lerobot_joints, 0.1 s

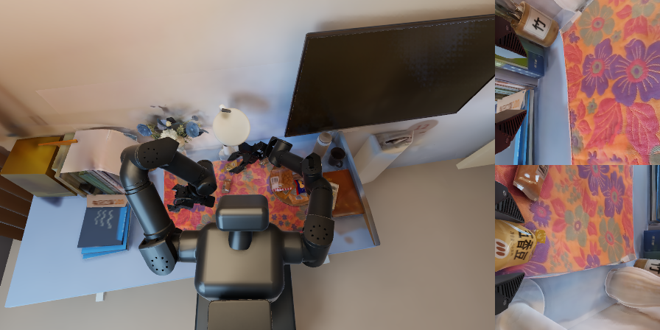R joints -73 -20 103 -56 -52 -3 49, 517 78 21, -8 74 -67, 99 13 2, 64. L joints -141 18 -142 -142 129 77 40, 269 327 178, 31 63 -71, -95 22 -23, 67. Camera -154 -27 1282, 47 1 -88, 0 -100 -1
{"right_j1.pos": -72.8, "right_j2.pos": -20.1, "right_j3.pos": 103.1, "right_j4.pos": -55.6, "right_j5.pos": -52.1, "right_j6.pos": -2.5, "right_j7.pos": 49.0, "right_grip.pos": 59, "left_j1.pos": -140.8, "left_j2.pos": 17.7, "left_j3.pos": -142.1, "left_j4.pos": -142.4, "left_j5.pos": 129.4, "left_j6.pos": 77.1, "left_j7.pos": 40.0, "left_grip.pos": 62}

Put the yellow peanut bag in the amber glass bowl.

{"right_j1.pos": -73.4, "right_j2.pos": -20.9, "right_j3.pos": 103.1, "right_j4.pos": -56.9, "right_j5.pos": -52.3, "right_j6.pos": -2.0, "right_j7.pos": 49.0, "right_grip.pos": 56, "left_j1.pos": -140.8, "left_j2.pos": 17.7, "left_j3.pos": -142.1, "left_j4.pos": -142.4, "left_j5.pos": 129.4, "left_j6.pos": 77.1, "left_j7.pos": 40.0, "left_grip.pos": 64}
